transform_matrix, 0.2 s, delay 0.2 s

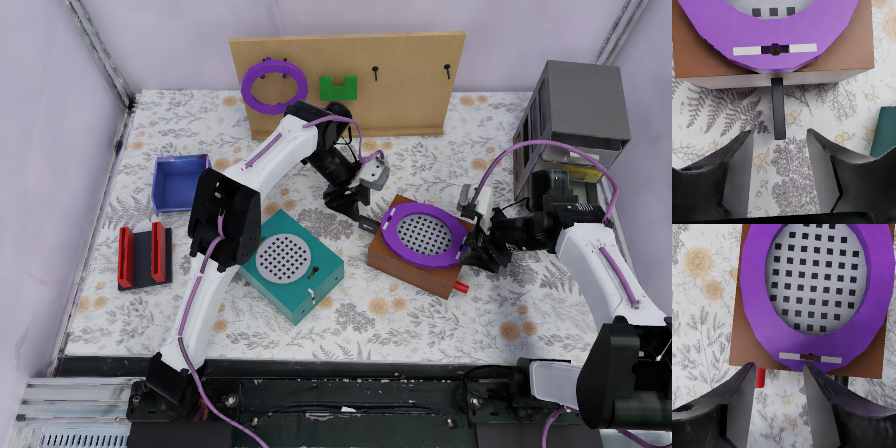R 249 -210 137, 25 72 -65, 94 -34 0, 36. L 370 -21 88, -34 -66 -67, -89 45 1, 41. Camera -173 12 972, 50 2 -87, 1 -100 -2
right matrix: 0.220 0.942 0.253 0.249 0.607 -0.335 0.720 -0.210 0.764 -0.004 -0.646 0.137; gripper: 0.036
left matrix: -0.290 -0.894 -0.342 0.370 -0.599 0.448 -0.663 -0.021 0.746 0.013 -0.665 0.088; gripper: 0.041

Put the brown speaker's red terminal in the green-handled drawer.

right matrix: 0.219 0.942 0.254 0.249 0.607 -0.335 0.720 -0.210 0.764 -0.004 -0.645 0.137
left matrix: -0.299 -0.895 -0.331 0.365 -0.593 0.446 -0.670 -0.035 0.748 -0.004 -0.664 0.048; gripper: 0.040
